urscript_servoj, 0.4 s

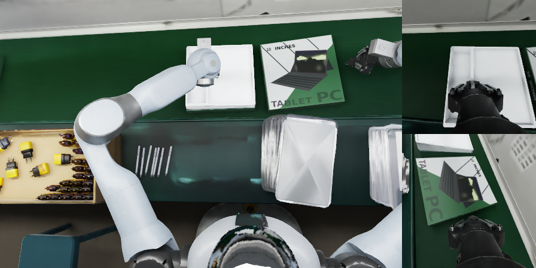R joints -149 -42 94 53 43 2 -51, 657 -354 67, 31 36 -88, 94 -23 24, 0. L joints 137 65 -85 -78 -158 27 -52, 624 156 75, 30 9 -95, 3 -100 -9, 12. Camera 135 5 1192, 23 15 -96, 3 -99 -14
servoj([-2.6074, -0.7249, 1.6346, 0.9334, 0.7477, 0.0279, -0.8898]) # right
rq_move(255) # right
servoj([2.3954, 1.1269, -1.4881, -1.3695, -2.7642, 0.4729, -0.9053]) # left
rq_move(226) # left

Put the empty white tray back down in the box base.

servoj([2.4551, 1.0846, -1.5542, -1.3846, -2.6852, 0.4437, -0.8968]) # left
rq_move(255) # left
